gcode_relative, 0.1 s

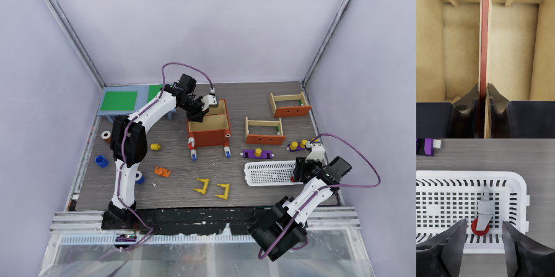R 173 -398 81, 72 2 -70, 3 -100 0, 39. L 421 9 112, 11 -62 -78, -99 -11 -5, 8. Camera -164 -24 929, 51 0 -86, -1 -100 -1

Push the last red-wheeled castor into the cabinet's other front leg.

T1 G91 G1 X2.1 Y-1.3 Z-2.8 A0.0 B0.0 C0.0 S39.6
T2 G91 G1 X0.0 Y0.0 Z0.6 A0.0 B0.0 C0.0 S0.1
